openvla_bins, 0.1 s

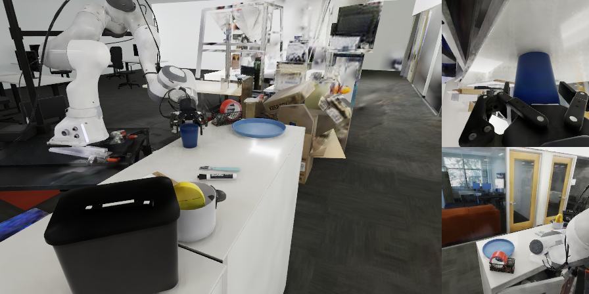R -123 -48 1052, 11 83 -55, 99 -4 13, 84. Camera 409, 0 -92 -38

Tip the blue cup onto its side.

128 128 128 128 128 128 242
